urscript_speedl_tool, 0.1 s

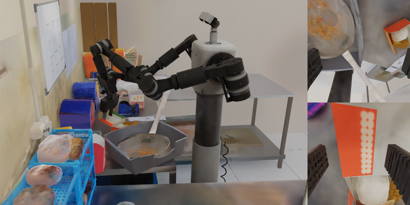R -301 764 1843, -20 97 15, 50 -3 86, 57. L -225 553 1587, 26 95 16, -52 0 85, 80. Camera 877, 0 34 94, 100 0 0

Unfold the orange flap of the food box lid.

speedl(in_tool([0.002, -0.002, 0.042, 0.00, 0.00, 0.00]), a=5) # right
rq_move(75) # right
speedl(in_tool([0.000, 0.000, 0.000, 0.00, 0.00, 0.00]), a=5) # left
rq_move(0) # left
